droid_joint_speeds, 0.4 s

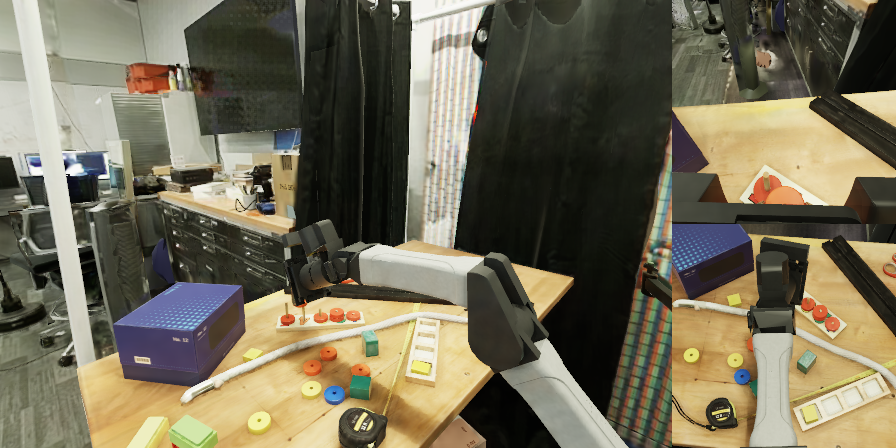R joints 6 133 129 -24 13 7, 641 28 81, 88 -15 -46, -16 -99 1, 32. Camera 66 440 447, 71 -66 -25, -69 -73 -4

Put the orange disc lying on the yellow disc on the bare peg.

[-0.02, 0.04, 0.06, -0.02, -0.02, -0.01, 0.72]
